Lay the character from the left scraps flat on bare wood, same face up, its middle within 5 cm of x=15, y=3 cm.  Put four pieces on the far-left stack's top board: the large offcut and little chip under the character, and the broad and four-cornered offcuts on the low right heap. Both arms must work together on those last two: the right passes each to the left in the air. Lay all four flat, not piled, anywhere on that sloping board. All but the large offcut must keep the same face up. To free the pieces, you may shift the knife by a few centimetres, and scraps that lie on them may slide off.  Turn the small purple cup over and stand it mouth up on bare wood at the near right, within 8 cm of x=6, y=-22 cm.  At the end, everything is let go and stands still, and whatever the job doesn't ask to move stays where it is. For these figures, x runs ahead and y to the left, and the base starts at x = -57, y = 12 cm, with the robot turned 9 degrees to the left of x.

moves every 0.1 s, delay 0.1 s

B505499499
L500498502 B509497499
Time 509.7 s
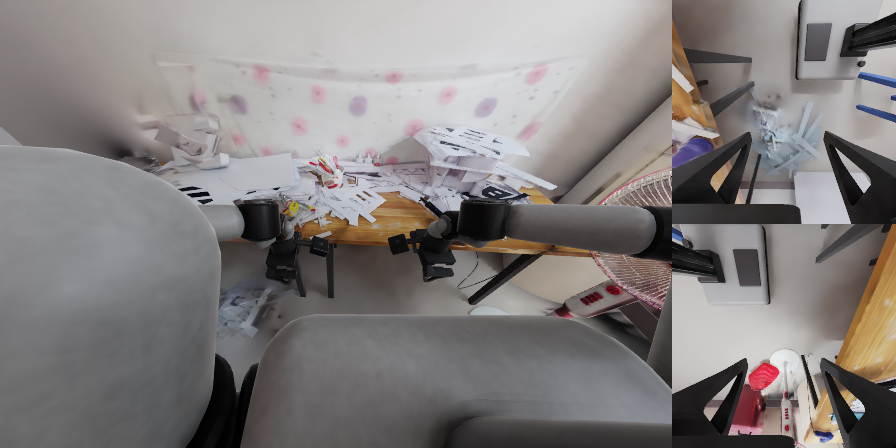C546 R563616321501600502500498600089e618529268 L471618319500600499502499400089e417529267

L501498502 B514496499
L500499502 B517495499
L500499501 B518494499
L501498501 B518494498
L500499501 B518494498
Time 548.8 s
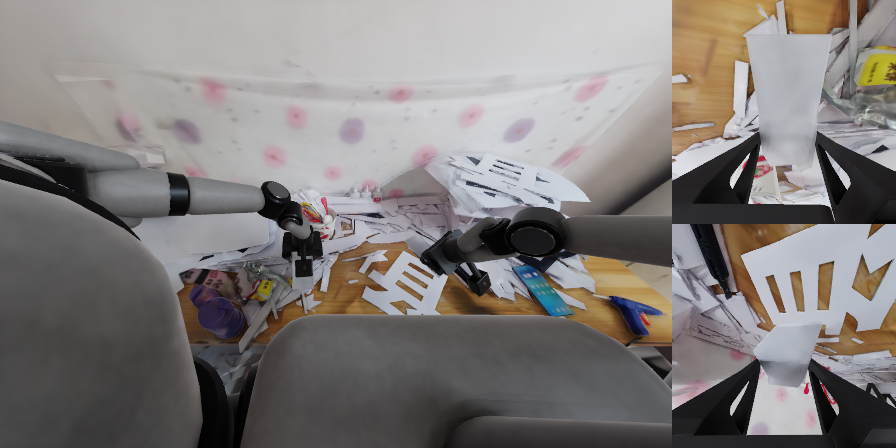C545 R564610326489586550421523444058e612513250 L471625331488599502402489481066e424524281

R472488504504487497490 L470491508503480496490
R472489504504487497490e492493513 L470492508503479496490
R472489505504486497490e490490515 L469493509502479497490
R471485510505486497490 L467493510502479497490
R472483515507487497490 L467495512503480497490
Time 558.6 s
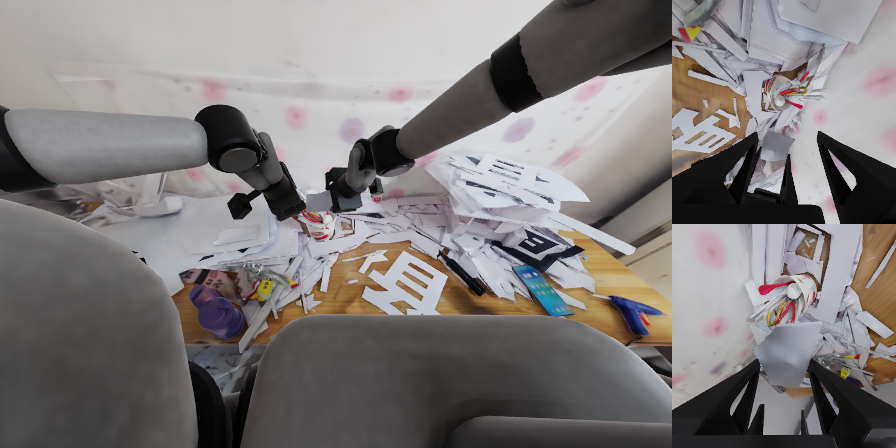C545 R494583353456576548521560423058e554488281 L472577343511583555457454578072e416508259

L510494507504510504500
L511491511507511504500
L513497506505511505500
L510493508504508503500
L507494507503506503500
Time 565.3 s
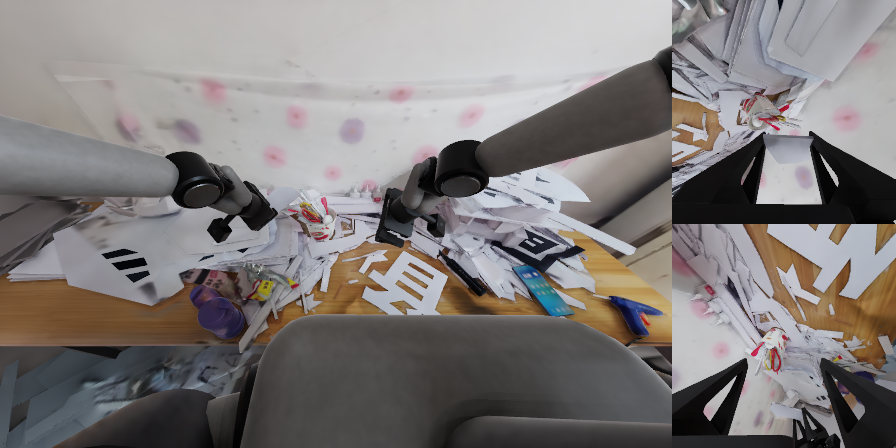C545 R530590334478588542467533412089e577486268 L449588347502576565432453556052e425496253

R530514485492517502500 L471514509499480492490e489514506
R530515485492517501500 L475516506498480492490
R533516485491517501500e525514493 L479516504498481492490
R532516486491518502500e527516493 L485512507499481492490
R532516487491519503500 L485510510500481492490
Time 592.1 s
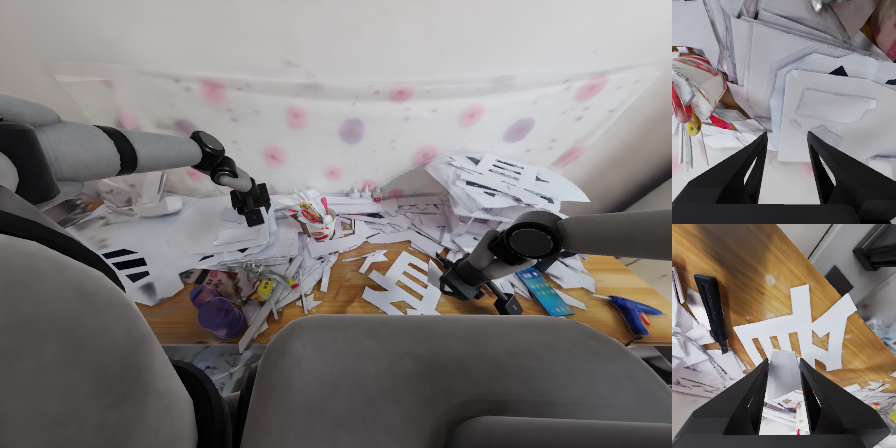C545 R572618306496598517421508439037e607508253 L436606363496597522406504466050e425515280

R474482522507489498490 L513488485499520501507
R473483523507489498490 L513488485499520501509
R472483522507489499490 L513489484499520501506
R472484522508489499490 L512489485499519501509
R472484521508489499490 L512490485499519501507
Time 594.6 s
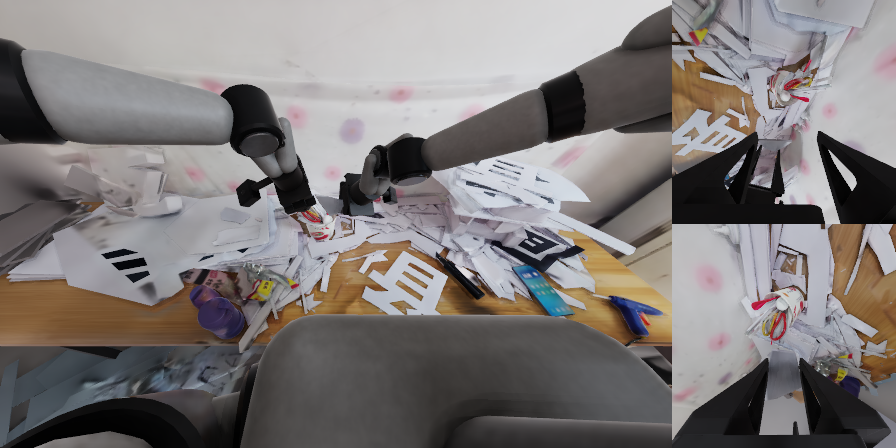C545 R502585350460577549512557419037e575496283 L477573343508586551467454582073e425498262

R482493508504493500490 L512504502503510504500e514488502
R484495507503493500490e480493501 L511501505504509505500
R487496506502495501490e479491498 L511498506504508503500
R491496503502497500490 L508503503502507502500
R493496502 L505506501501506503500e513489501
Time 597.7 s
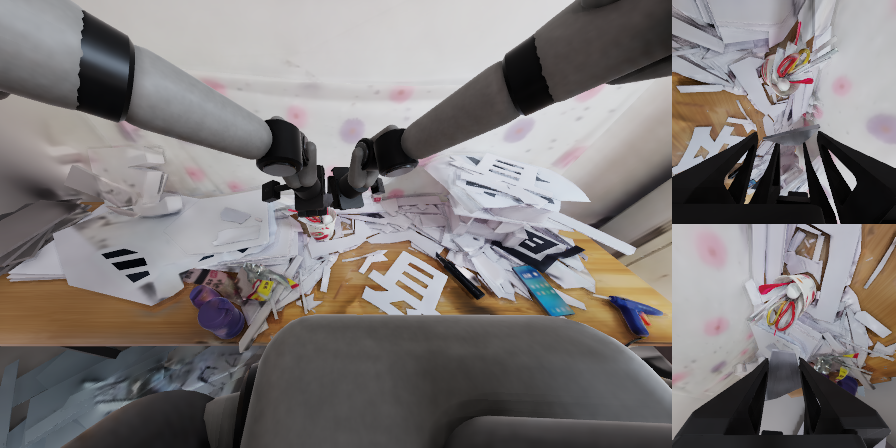C545 R495582353456576548521561423037e558489281 L486580349514582556493445583073e442488268

L501506502e513495502
L500505501
L501501501
hold
L499501500500499499472
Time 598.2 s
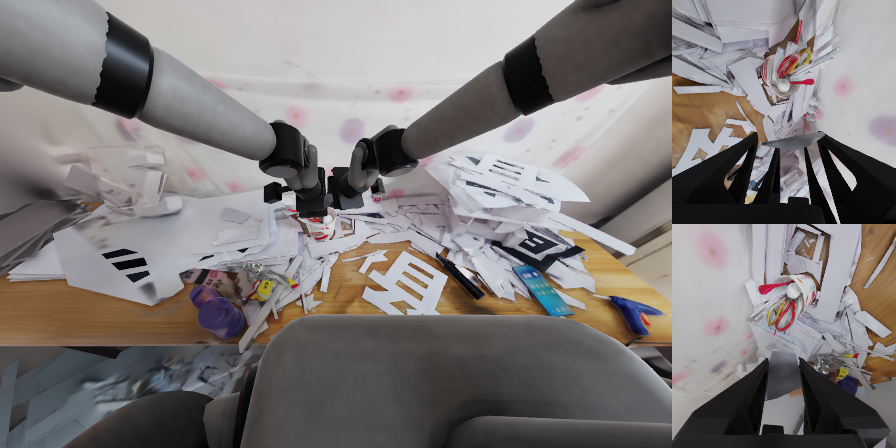C545 R495582353456576548521561423037e558489281 L487582350514582555493445583073e445487269

L499501500500499499472
L499501499500499499483
R500502498 L499500500500499499492
R500502498 L500500500500499499492
L501500499500500500492
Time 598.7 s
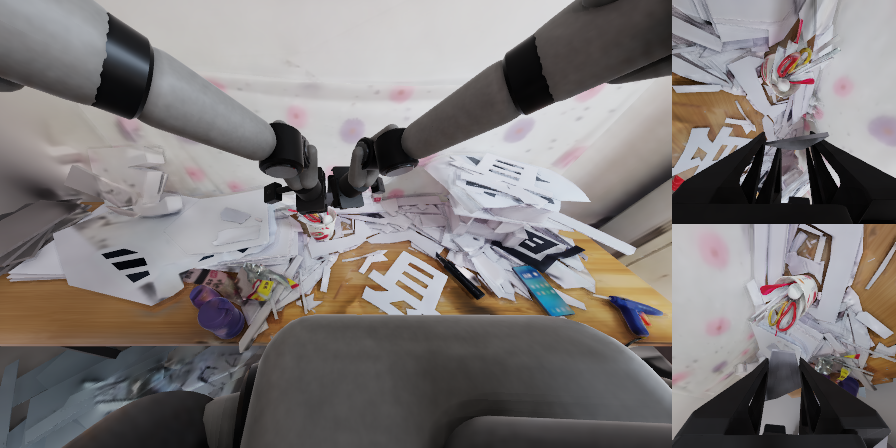C545 R495582353456575549520561424037e558489281 L487582350515582555492445583054e445487269

L500500499
L500500500
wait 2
R500500500500500500540
R500500500500500500540
R500500500500500500540
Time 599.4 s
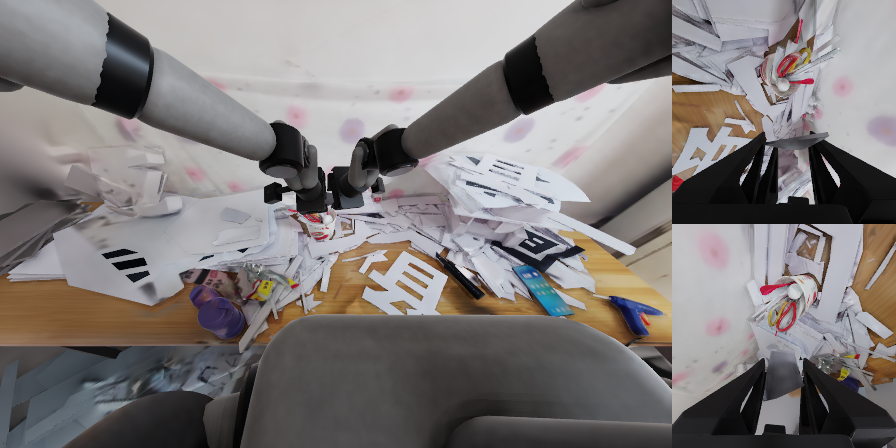C545 R495582353456575549520561424056e558489281 L487582350515582556492445583054e445487269

R500500500500500500523
R500500500500500500511
hold
hold
hold
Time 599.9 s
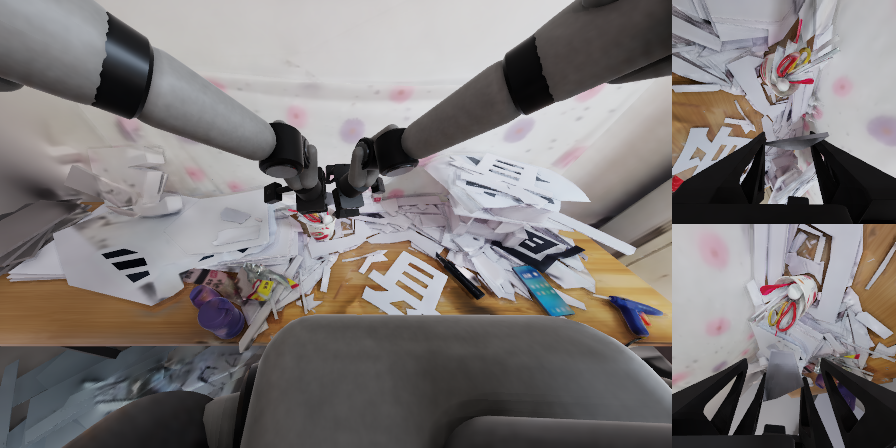C545 R495582353456575549520561424089e559488280 L487582350515582556492445583054e445487268

hold
R508493495 L489496497
R517487491 L478492493
R525486491499505502500 L467492493500497499490
R527488493496510503500e512489481 L467494494500496498490
R524496492493514505500e512493486 L470500496501490496490e491500485
R522498494492516506500 L473503498502484494490e490502489
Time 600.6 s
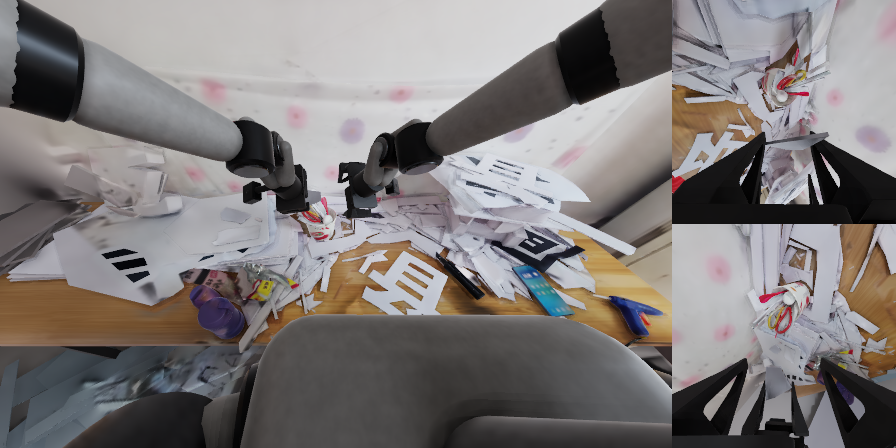C545 R504578349457576549512559420089e563485275 L474580348513581557487445582054e440487262

R522502494492517507500 L475506501502481493490
R522503495492517507500 L474510501502480493490
R523505494491517507500 L472514502501480493490
R524506495491518506500e527508496 L473514501501480493490e478516499
R525507495491518506500e529510497 L473514502502480493490e477518498
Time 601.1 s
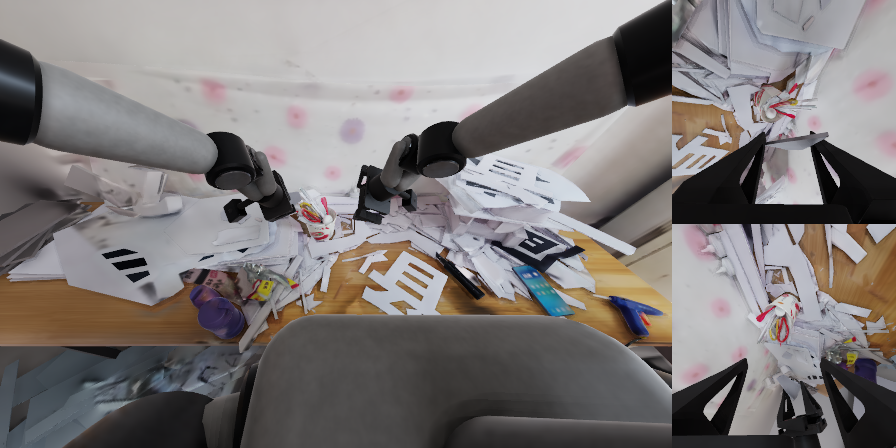C545 R514580345462579548482545412089e571485271 L462583349503578563456445571054e435489259

R522506495492518508500 L470516500501480492490
R523505496492518507500 L467520498499480493490
R522506495492517507500 L467517501501480493490
R523506495492517507500 L466514504502480493490
R523506494491518507500 L465515504502480493490
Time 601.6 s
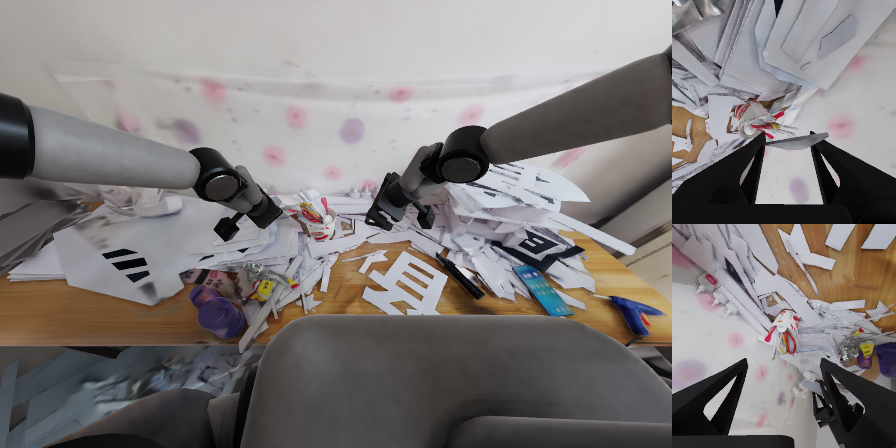C545 R525583343466582547452528417089e581488268 L448590350492576564429450550054e427496259

R521506495491518506500e520509494 L467514505502480493490e487515501
R518505496491518506500e519510495 L470513504502481493490e488514501
R514502499491517507500 L472514501501480493490
R513501500491517507500 L473514500501480493490
R508499502491515508500 L477511503502480493490
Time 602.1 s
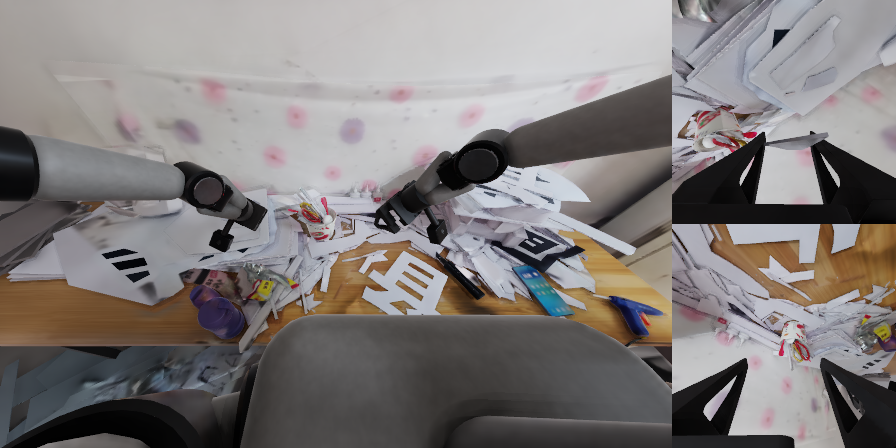C545 R533586339470586542427507432089e588491266 L433597352479576562411459521054e423502259

R507498504491514508500 L476509503502480493490
R504498503489510511500 L474512501501480493490
R501498502488507514500 L473512502501480493490
R500498502487505516500 L473512503502480493490
R499499502487505516500 L474512503502480493490
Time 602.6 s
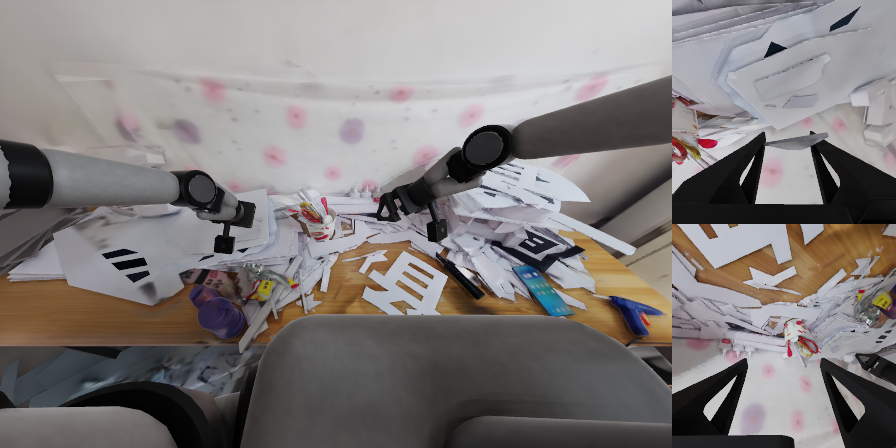C545 R535585341461586532417482448089e590494267 L422601354469577555405470489054e421506261

R498498502487505516500 L473512501501480493490
R498497502487505516500e513519509 L472512502501480493490
R498497503487505516500e515521509 L471512502502480493490
R499499503487505516500 L471513502502480493490
R500501501486505515500 L473514502501481493490
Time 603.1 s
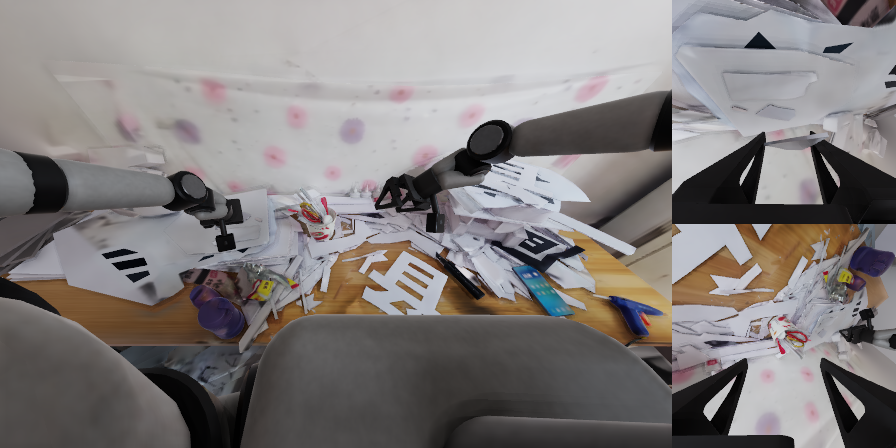C545 R533583343440578519423450461089e595502272 L409606356461580546412483456054e419510265

R496497502487505516500 L472514502501481493490
R492493505488504516500e511524510 L474514502501481493490
R492495504487504516500e513528511 L475515502501480493490
R496499503486505516500 L475514503501480493490
R499503502485505514500 L474514503501481493490
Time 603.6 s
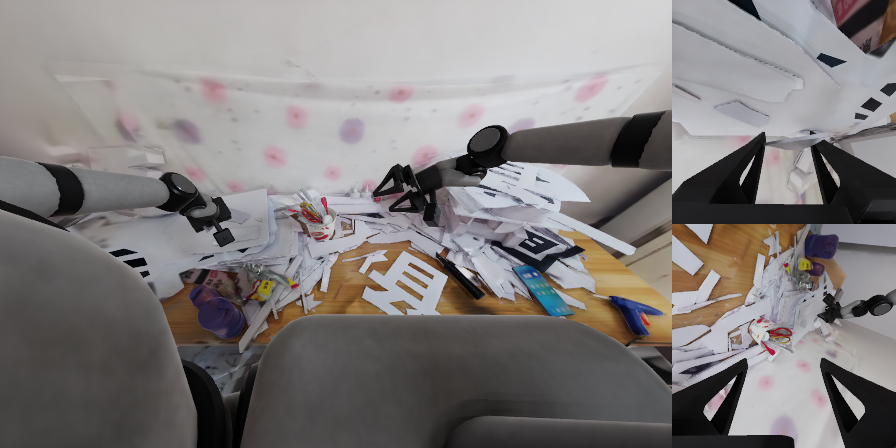C545 R530579345421561508438424480089e598511278 L395611358457583535431494428054e418516269

R494496505487505515500 L475515502501481493490
R489491506488504517500e507527509 L475515502501481493490
R491492506487504517500e508529508 L476516501501481493490
R496502504486505515500 L477516501501481493490
R498504502487504513500 L481519501501481493490
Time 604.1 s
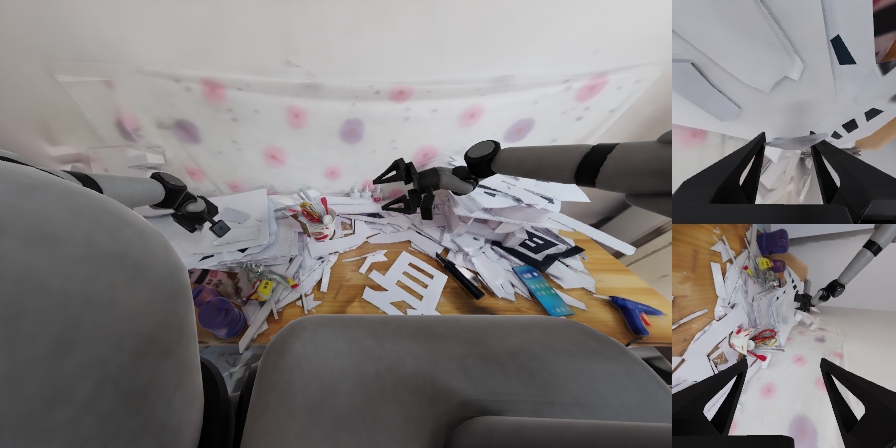C545 R527576348408539504462408503089e600522282 L381616360457587523458504409054e419523275

R493496504489503513500 L484521501501482493490
R494494504494502508500e505519501 L490528500500489495490
R498496502498501503500e509517497 L493534499499496498490
R502504497 L499530498
R504506497 L504523499
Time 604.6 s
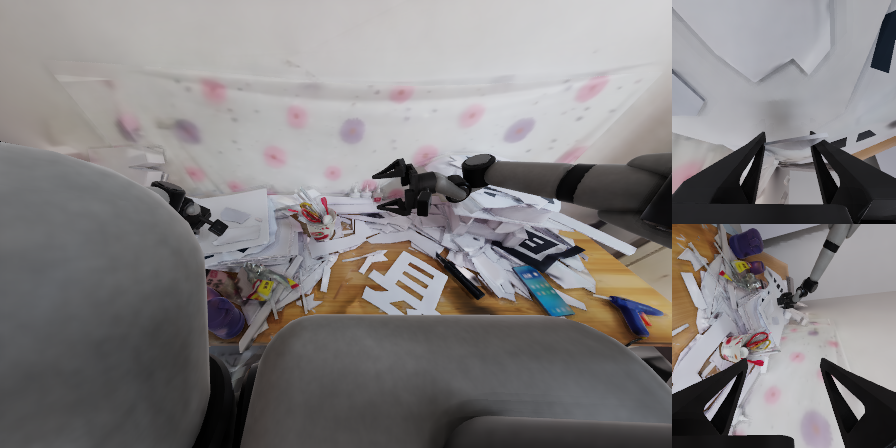C545 R525575350404526504475405516089e601530284 L373626360458589516479507403054e421533282

R502501499 L504511501
Re504506497 L502503501
Re504506498 L501500501500501499518
L501501501500501499518
R500502498 L501500501500501500514
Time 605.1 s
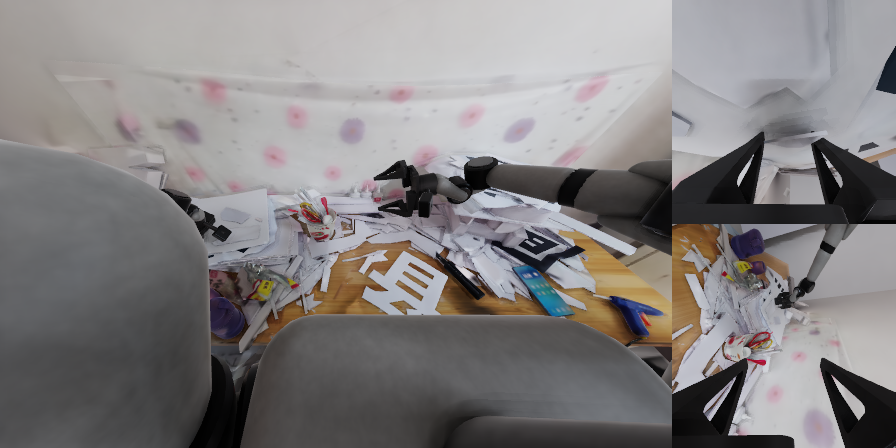C545 R525576349404527504474405516089e602532283 L374631360459590515478507403062e422536283

hold
hold
hold
hold
L501492500
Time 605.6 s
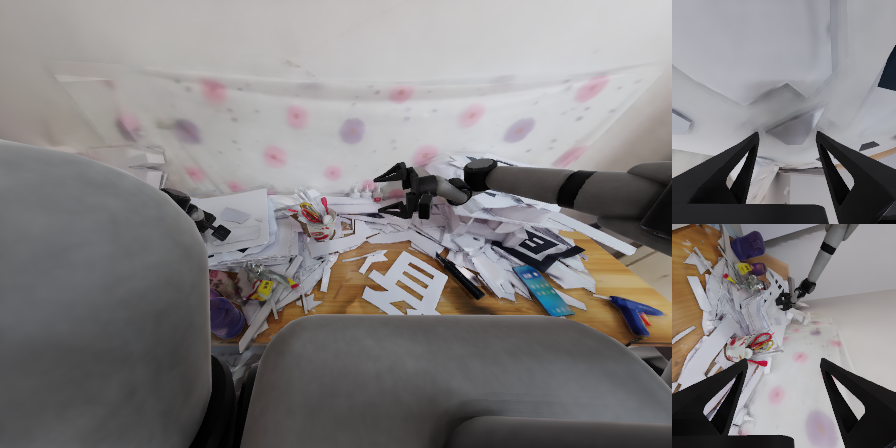C545 R525576349404527504474405517089e602532283 L373630360459590516478507403070e422536283

L500484500
L500480501
Re506513497 L496486498
Re507515496 L498491497
R502504498 L501493497
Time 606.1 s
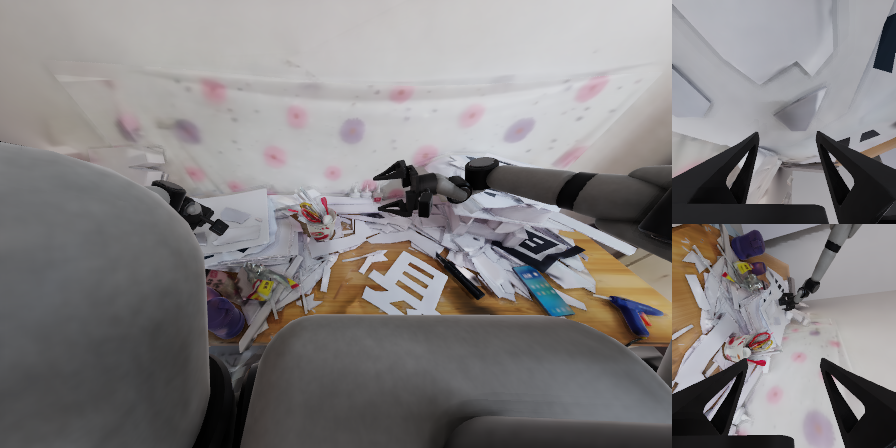C545 R525575349404527504474405516089e603534282 L373624362459589517477508403070e421532282

R502505499 L501493497
R501499502 L500491498
R500497502 L499493497
R499497501e505512497 L500495497
Re505512496 L501495497
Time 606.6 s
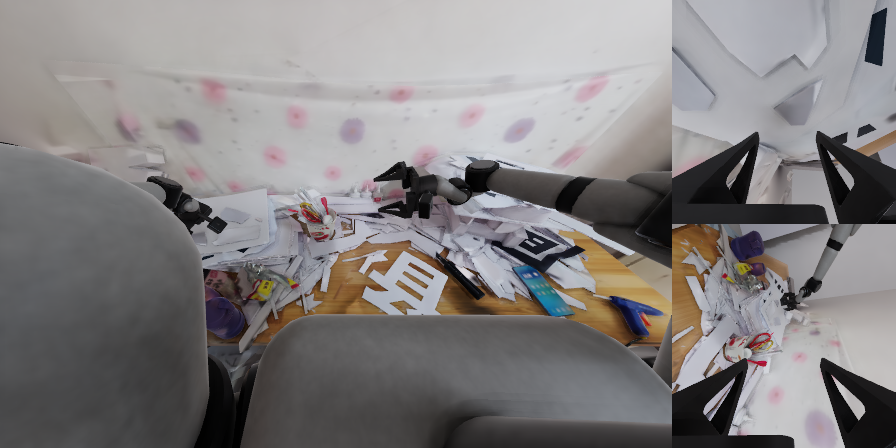C545 R525576349404526504475405517089e604536282 L374621361459590517477508403070e421530281

R500503498 L501494497
R500503498 L500496498
R500498501 L500498498
R500498501 L500500497
L500500497
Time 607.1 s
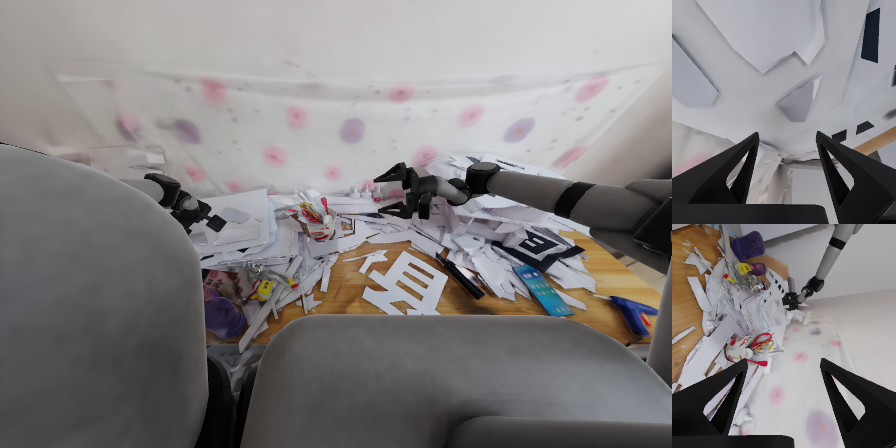C545 R525577349404526504475405517089e605538281 L374619361459590517477508403070e420529280

L500500497
L500500497
hold
hold
hold
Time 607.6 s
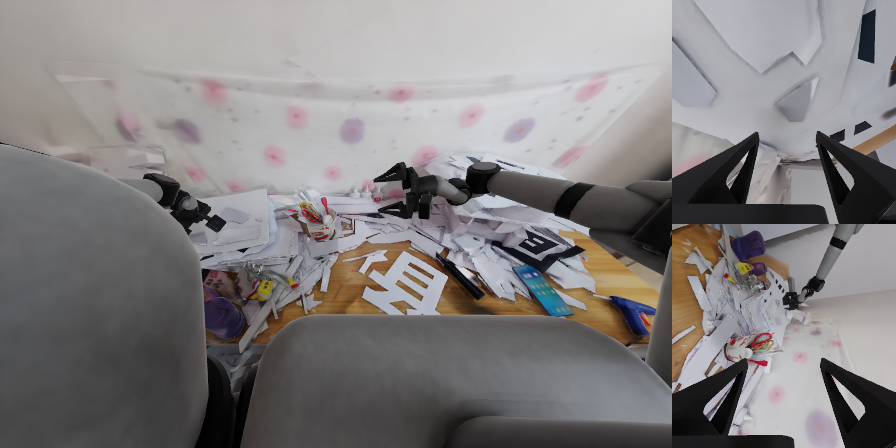C545 R525577349404527504474405517089e605538281 L374619361459590516477507403070e420528279

hold
L504499490500498496500
L508499479499496492500
L506497471499495490505
L505495469499494490505
L507495468499494489505
L508496468498494489500
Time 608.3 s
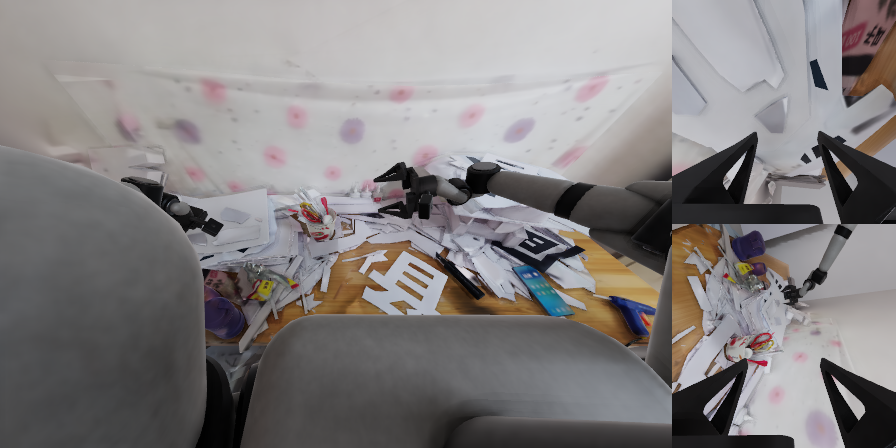C545 R525577349404527504474405517089e605538281 L379619349473596512485508401074e416523271

L508496468498494489505
L508497468499494489500
L509499469499495489505
L508500469499495489500
L509502469498494489500
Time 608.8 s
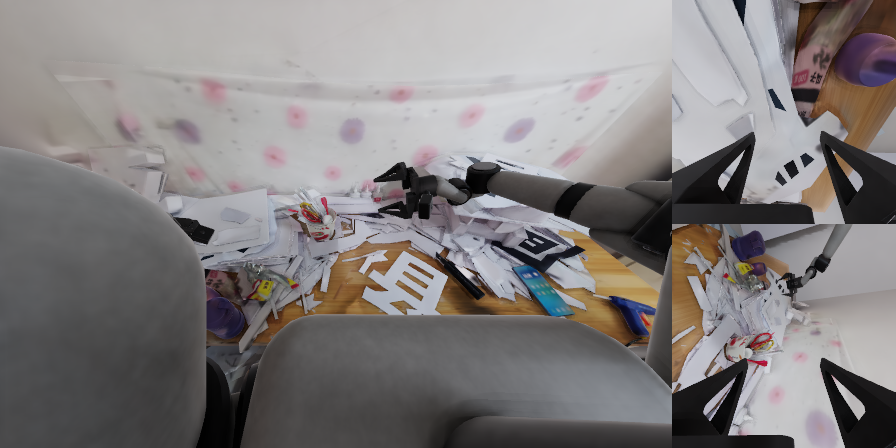C545 R525576349404527504474405517089e605538281 L385619333493600507496507400081e413518261

L509503469498494488500
L510506468498494488500
L509508468498494489500
L505508479499496494500
L503507484499497495500
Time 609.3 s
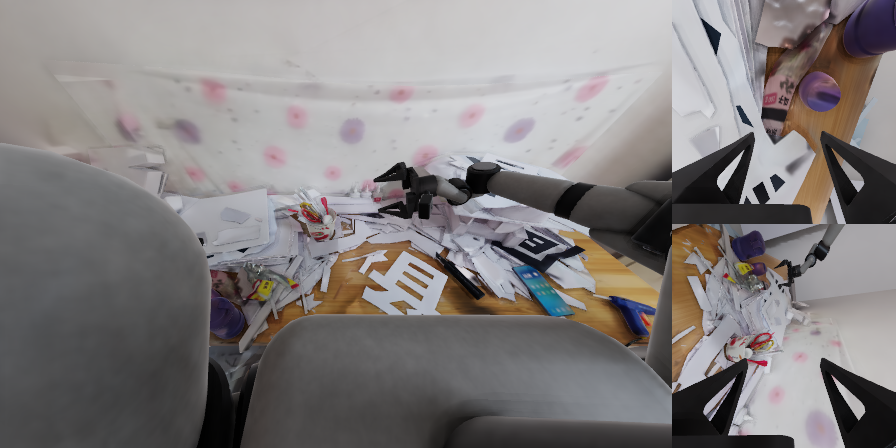C545 R525576349404527504474405517089e605538281 L390620318512599504507503400081e412515253

L506506486500497494500
L506508484500497494500
L502507487500497496500
L502506491500498496500
L503505493500498496500
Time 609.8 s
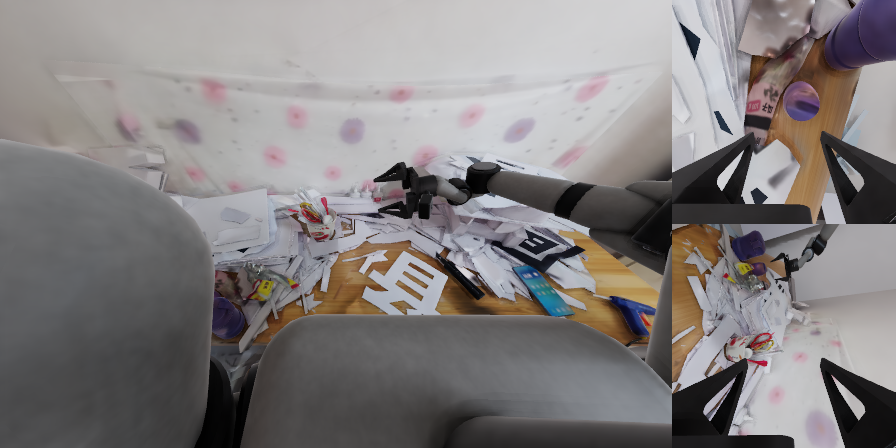C545 R525576349404527504474405517089e605538281 L393623312521598503511501401081e411515251

L501505493500498497500
L499504493
L498504494500498499500
L499504495
L501504496500499498500
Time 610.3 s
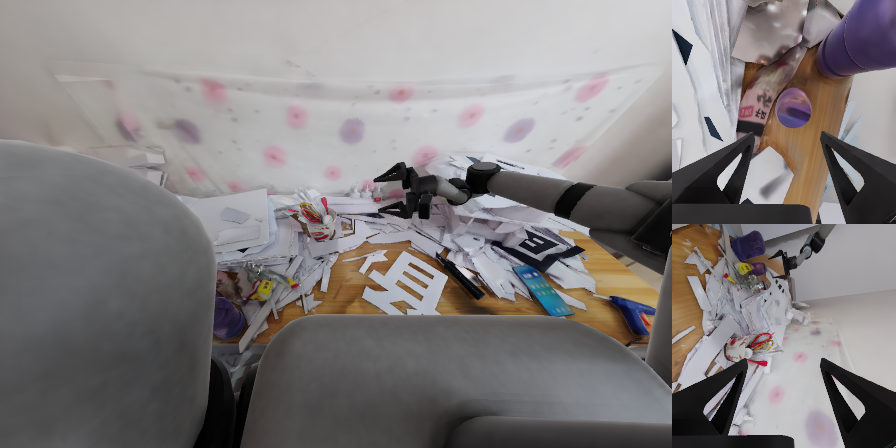C545 R525576349404527504474405517089e605538281 L395624309526597503513500401081e411516250

L500504495
L498503496
L497502498
L498501500
L498501500
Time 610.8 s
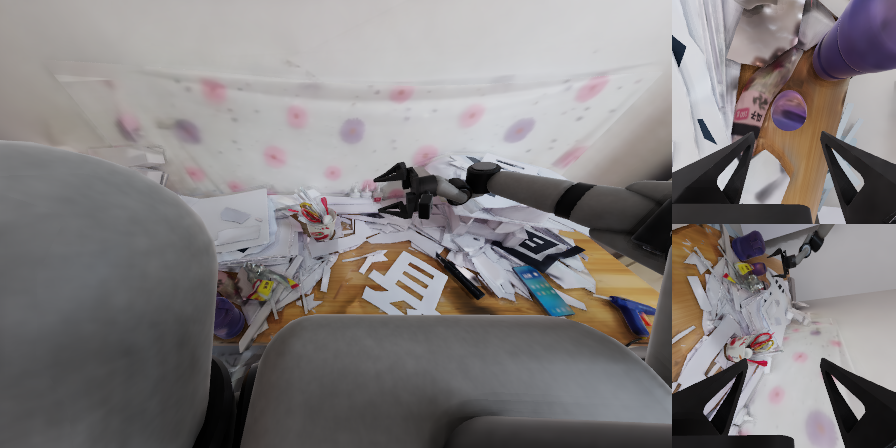C545 R525576349404527504474405517089e605538281 L395625307527596503513499401081e411516250

L498501500
L498501500
L498501500
hold
hold
hold
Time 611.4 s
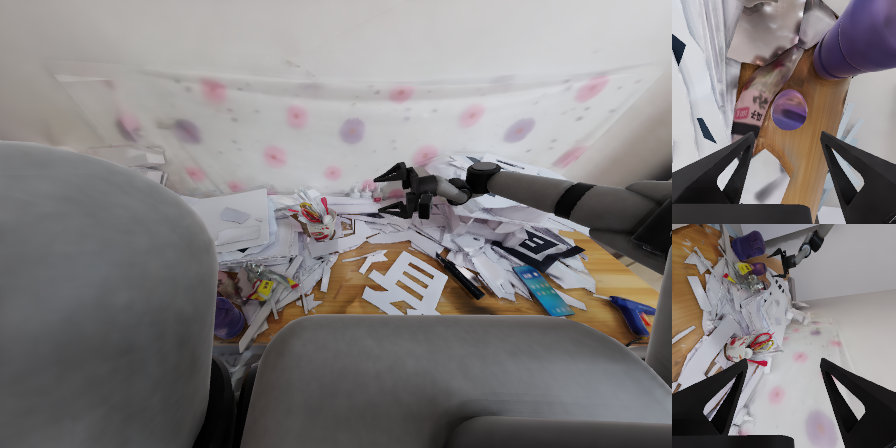C545 R525576349404527504474405517089e605538281 L395625307527596503514500401081e411516250

hold
L504500500
L508500500
L509500500
L506499502
L504498502
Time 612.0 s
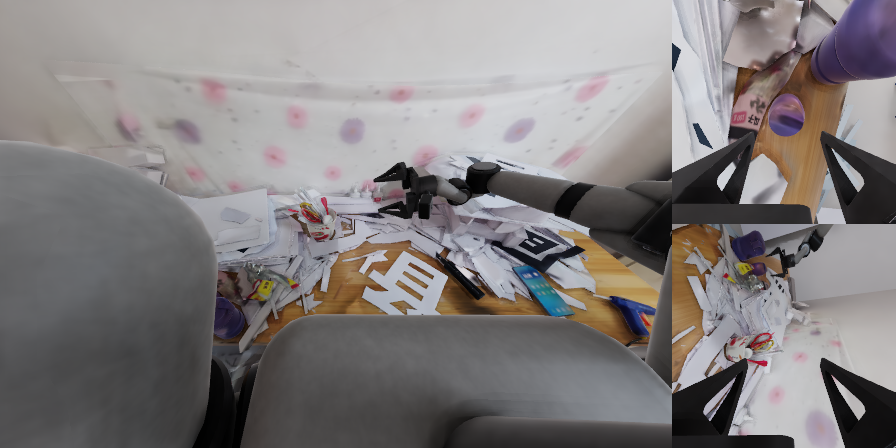C545 R525576349404527504474405517089e605538281 L397626307528596503514499401081e411516250

L504499500
L505499500
L505499501
L506499501
L504499501
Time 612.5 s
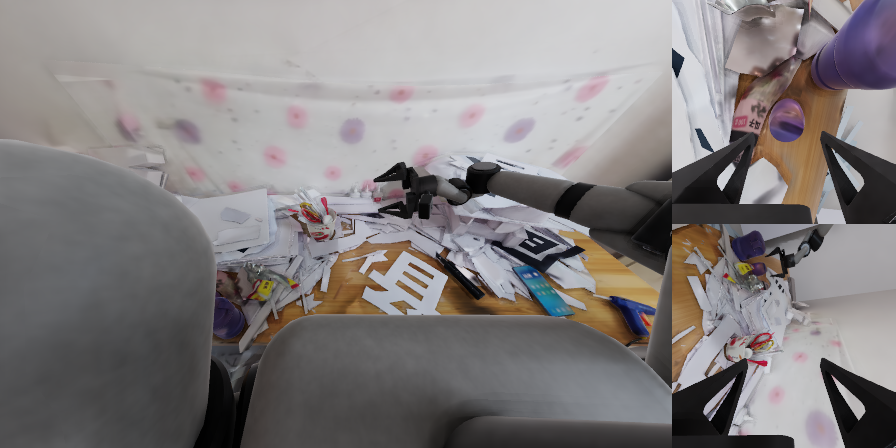C545 R525576349404527504474405517089e605538281 L399626307528596503514499401081e411515249

hold
hold
hold
hold
L500508500
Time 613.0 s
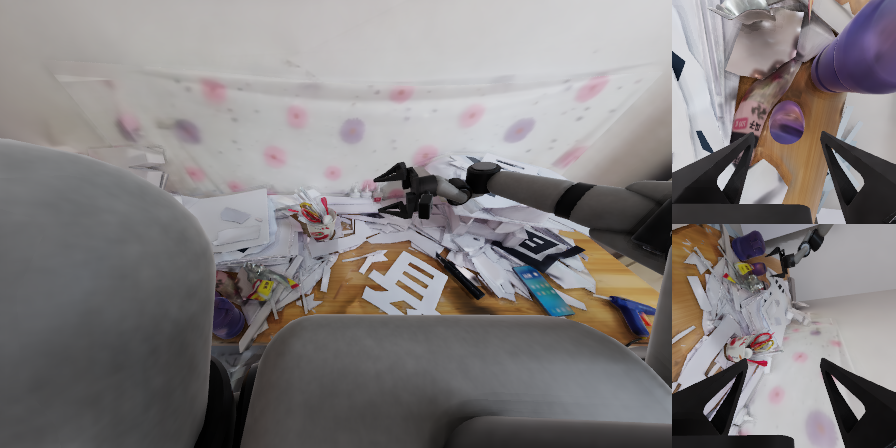C545 R525576349404527504474405517089e605538281 L400626307527596503514499401081e411515249

L499517501
L501523500
L502524499
L502522500
L501521501
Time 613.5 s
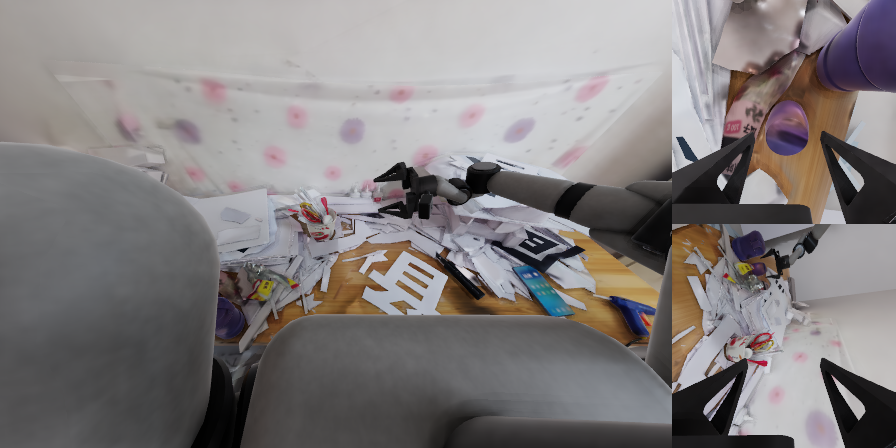C545 R525576349404527504474405517089e605538281 L400634307526596504515500401081e411519253

L502513502
L503505501
L501500502500500499467
L501499502500500499467
L501499502500500499479
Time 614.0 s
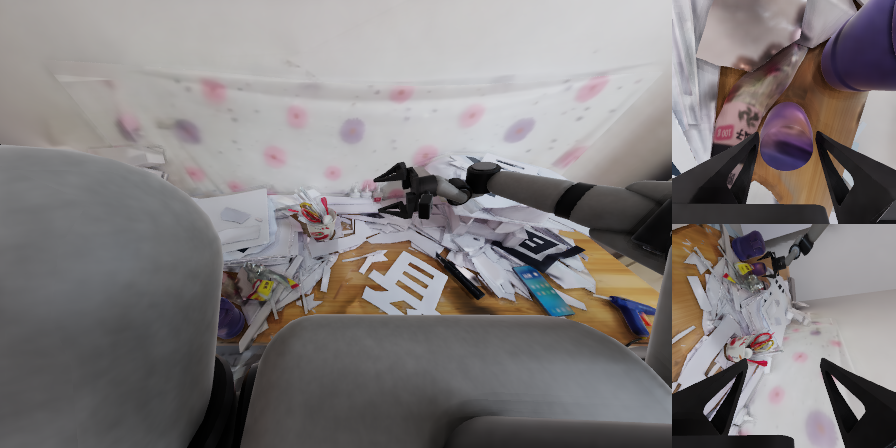C545 R525576349404527504474405517089e605538281 L400638307526596503515499401064e410522255

L502500502500500499490
L501500501500500499490
L501500500500500499490
L500489500
L500478500
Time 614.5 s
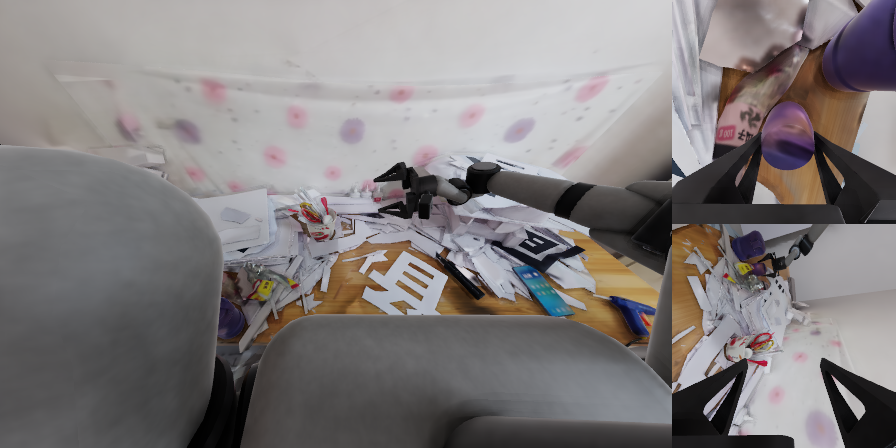C545 R525576349404527504474405517089e605538281 L400638307527596503514499401059e410521255

L499468501
L498465501
L498468498
L498471498
L499483498
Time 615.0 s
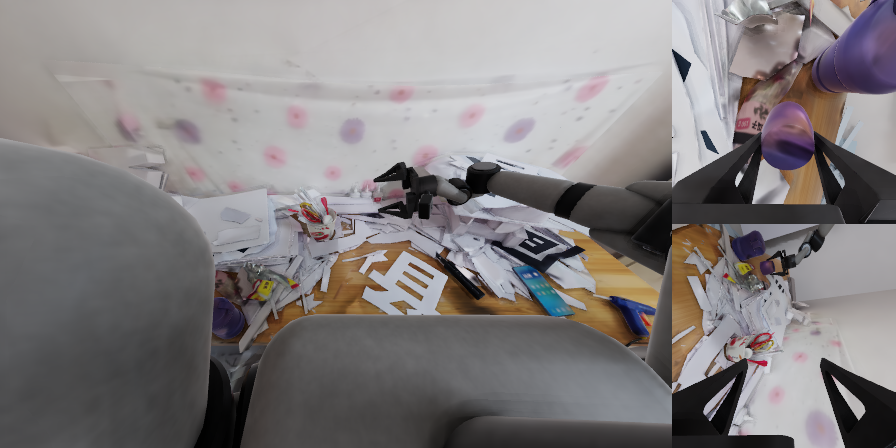C545 R525576349404527504474405517089e605538281 L400623308528596503514500401059e411514249

L499494499
L500500498
L501501497
L501501497
L501501497
hold
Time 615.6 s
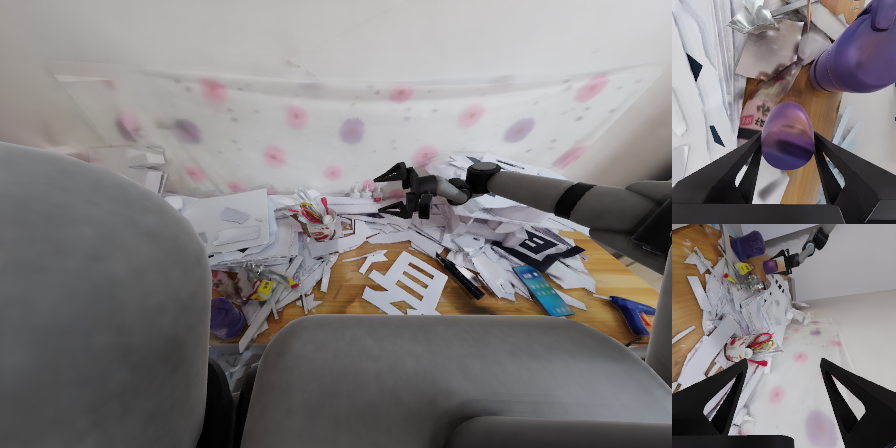C545 R525576349404527504474405517089e605538281 L400620308528596504514500401059e412512246

hold
hold
hold
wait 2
L502490506500500498490
L504480510500499495490
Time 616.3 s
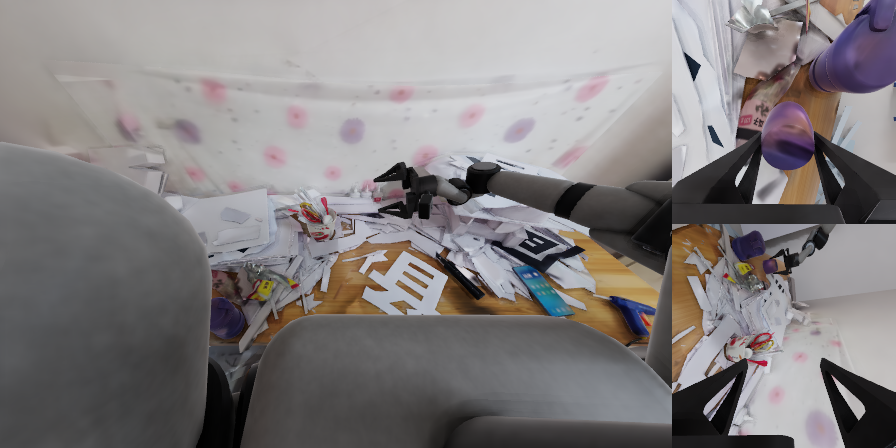C545 R525576349404527504474405517089e605538281 L400620307528596503515499401059e412512246

L506471516502499494490
L509467519503500493490
L513469518502500491490
L518472517502499490490
L523477515502499487490
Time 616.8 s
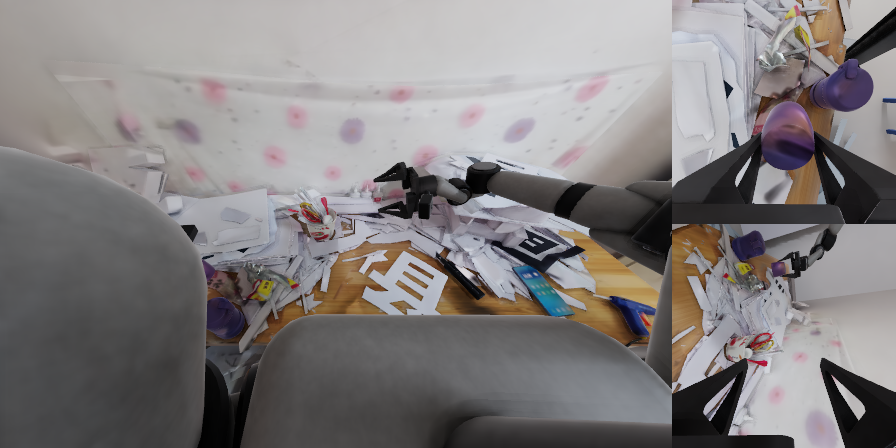C545 R525576349404527504474405517089e605538281 L406607314541591504517497401059e412510245

L526479514502499483490
L530484513503499482490
L531490510502498484490
L533492508501499484490
L536491508501500483490
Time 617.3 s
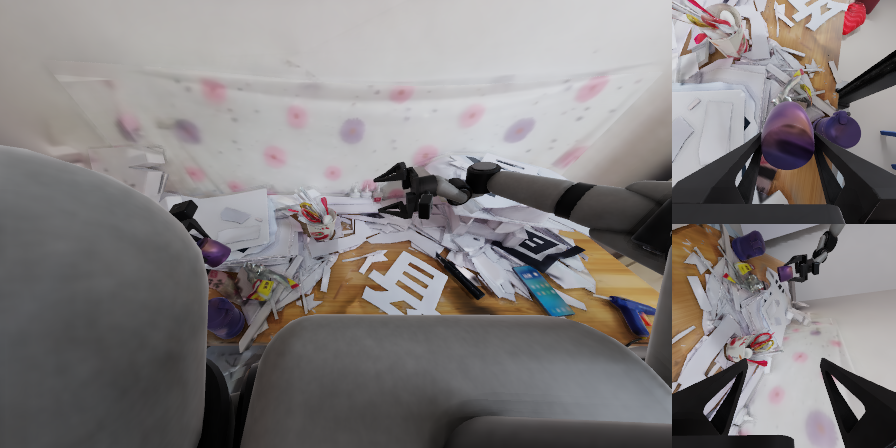C545 R525576349404527504474405517089e605538281 L419598320564576510521496402059e412510245

L536493508501499483490
L536493508502499484490
L536494507502499484490
L536493507502499483490
L535493508501499483490
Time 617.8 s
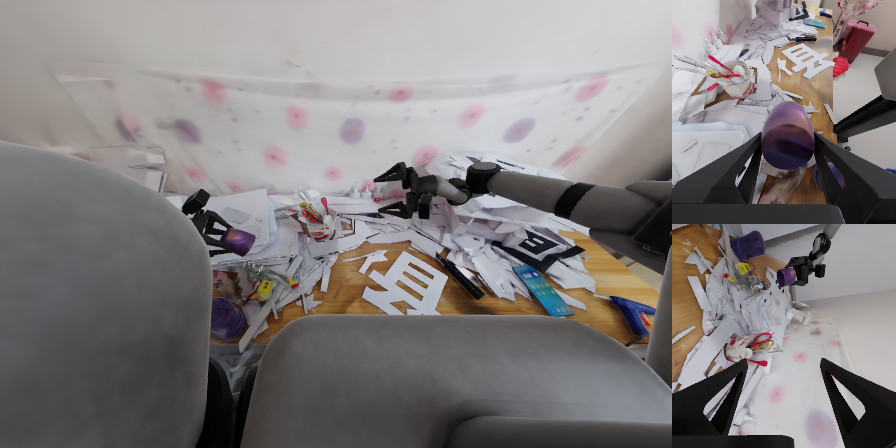C545 R525576349404527504474405517089e605538281 L436593324583555514522492403059e411513248

L535494508501499483490
L536494508502499483490
L537495507502499482490
L536495508502499482490
L535495509501498482490
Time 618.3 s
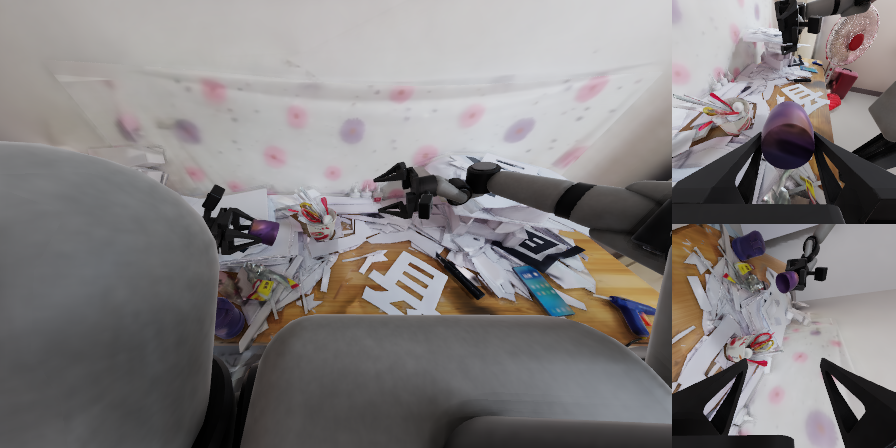C545 R525576349404527504474405517089e605538281 L453589328595527518522487403059e411518253

L536495509501498483490
L535495510502498485490
L535496511502498485490
L535496511502498484490
L536496511502498483490
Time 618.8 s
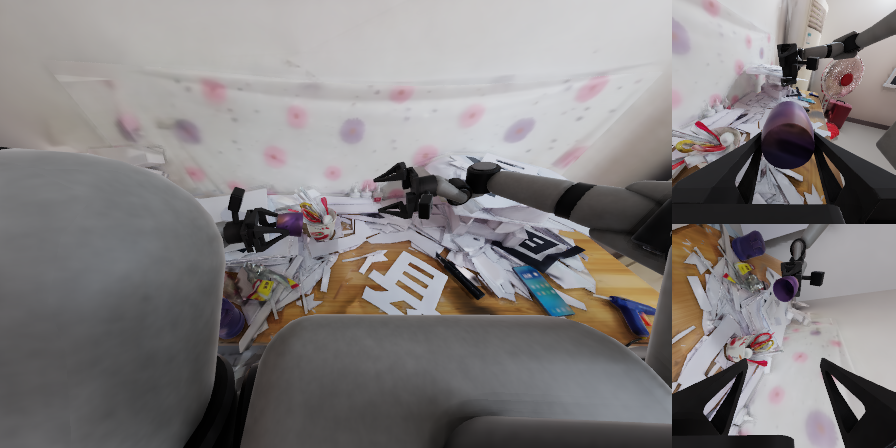C545 R525576349404527504474405517089e605538281 L470586332598500521520483404059e411527260

L536496512502498483490
L535497512501497483490
L535496512501497483490
L535497511502498483490
L534497511502498483490e510541514
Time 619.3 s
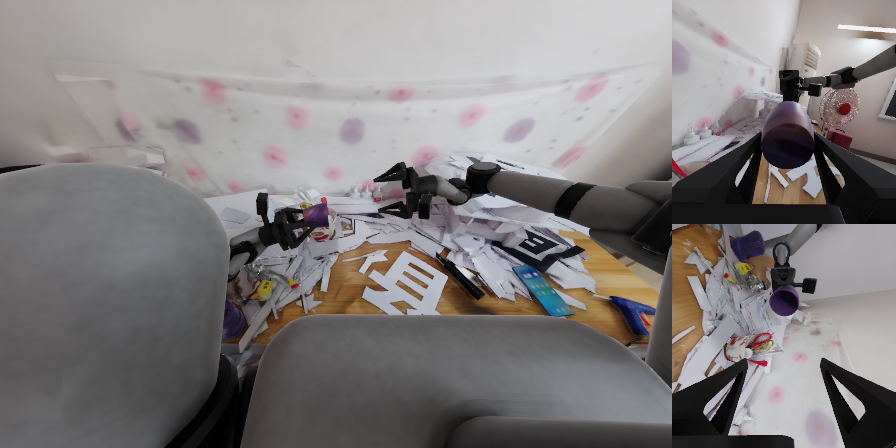C545 R525576349404527504474405517089e605538281 L487584338593472524518479404059e413541268

L522499508501498489490e507529507
L517501506500498493490
L517499505501498494490
L520496506502498493490
L514498505501498494490
